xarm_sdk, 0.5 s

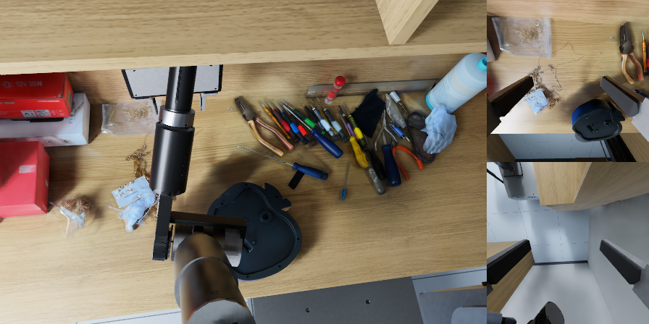R 269 -493 391, 0 3 -100, 100 -5 0, 82. L 468 415 145, -1 -2 -100, 3 -100 2, 82. Camera 103 406 804, 34 -14 -93, -12 -99 11
right.set_servo_cartesian([269.1, -492.5, 390.8, -179.9, -1.8, 86.9])
right.set_gripper_position(847)
left.set_servo_cartesian([468.4, 414.9, 144.6, 179.1, 0.6, 1.6])
left.set_gripper_position(850)

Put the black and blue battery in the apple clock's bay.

right.set_servo_cartesian([246.4, -460.4, 327.1, -171.6, -12.0, 79.8])
left.set_servo_cartesian([449.2, 395.1, 147.6, 176.7, 2.1, -16.9])
left.set_gripper_position(789)
